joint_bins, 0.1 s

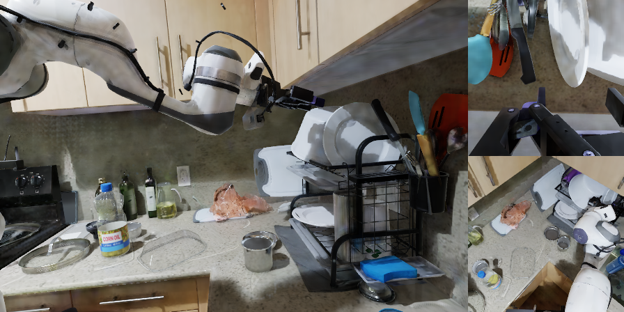R joints -17 5 -10 -101 -83 172 82, 712 -304 496, 78 -55 -29, 56 83 -5, 66. Camera 88 -642 457, 68 73 -12, 72 -69 -8

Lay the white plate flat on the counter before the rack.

127 136 129 136 132 129 125 77
